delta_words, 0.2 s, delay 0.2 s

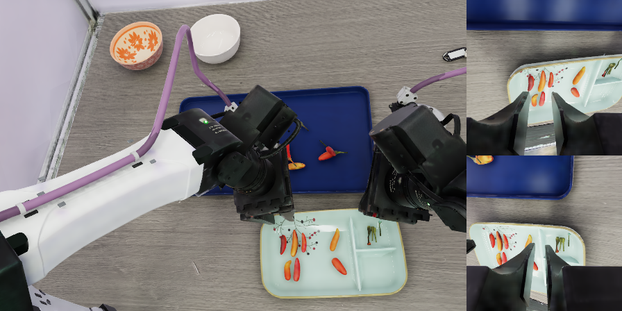R 79 627 231, -28 85 45, 93 36 -10, 12. L -58 632 230, 21 96 17, 97 -22 3, 28. Camera 704, -18 87 46, 98 20 0

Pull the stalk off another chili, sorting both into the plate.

R left 42 up 21 away 60 tipaway 5 cw 2 tipleft 13 open 15 L left 61 up 6 away 47 tipnear 2 ccw 11 tipleft 7 open 2
